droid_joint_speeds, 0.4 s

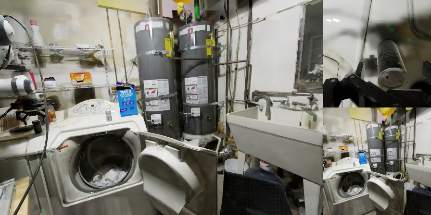R joints 76 42 2 -88 -2 143 1, 164 749 62, 5 22 -97, -98 20 0, 83. Camera 185 -467 256, 68 71 -16, 71 -70 -7

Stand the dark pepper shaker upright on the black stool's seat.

[0.01, 0.06, 0.00, 0.02, -0.01, 0.06, 0.01, 0.00]
